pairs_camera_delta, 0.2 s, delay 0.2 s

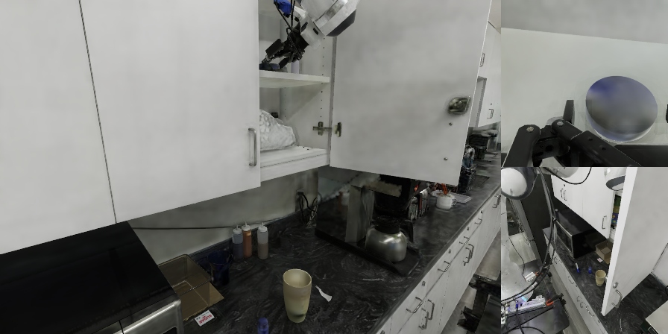R 74 -362 868, -62 36 70, 68 -19 71, 88. Camera 685, -2 -97 -23

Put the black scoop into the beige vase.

position x=-8 y=+2 z=+9 rotation rx=-0.5 ry=+1.1 rz=+0.1
